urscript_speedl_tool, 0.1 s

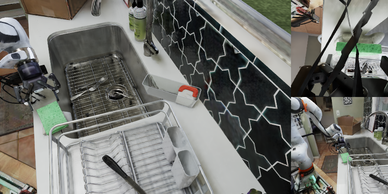R -362 620 484, 44 55 -71, 84 2 54, 88. Camera 920, 0 76 65, 100 0 0

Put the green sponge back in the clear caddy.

speedl(in_tool([0.018, 0.001, 0.022, 0.00, 0.00, 0.00]), a=5)
rq_move(1)
